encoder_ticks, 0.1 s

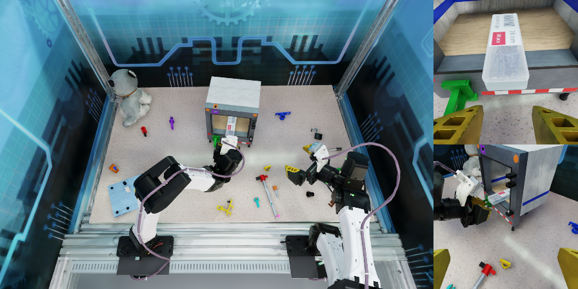R joints -15 40 31 -22 -54 -27, 244 -227 224, 68 66 -31, 70 -72 1, 93. L joints -51 113 53 30 -39 -17, 379 -2 78, 91 -13 -40, -17 -98 -6, 42. Camera -151 34 984, 51 1 -86, 0 -100 -1
1879,2505,2406,1792,1433,1740,93,1464,3333,2655,2387,1607,1854,42

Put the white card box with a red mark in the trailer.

1879,2505,2406,1792,1433,1740,93,1456,3297,2636,2407,1592,1838,32
